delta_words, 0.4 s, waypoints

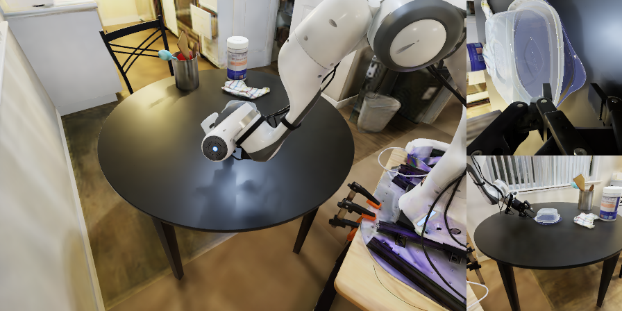R 6 594 752, 14 51 85, -9 86 -51, 44. Camera 631, 1 69 72, 100 -2 0

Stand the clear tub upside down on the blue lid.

R left 1 up 64 near 56 cw 1 tipright 1 open 44
